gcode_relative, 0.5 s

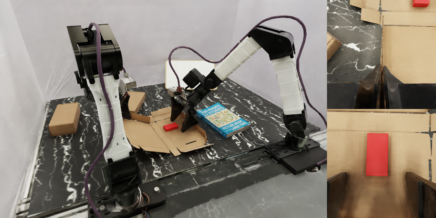R 287 27 21, -9 81 -57, 99 11 -1, 87. L 343 220 72, 11 -81 -58, -99 -14 0, 1. Camera -352 336 506, 80 -31 -51, -36 -93 0

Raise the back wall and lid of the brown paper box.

T1 G91 G1 X0.0 Y0.0 Z0.0 A0.0 B0.0 C0.0 S88.7
T2 G91 G1 X5.9 Y1.1 Z6.8 A-3.3 B-2.3 C-2.2 S0.0
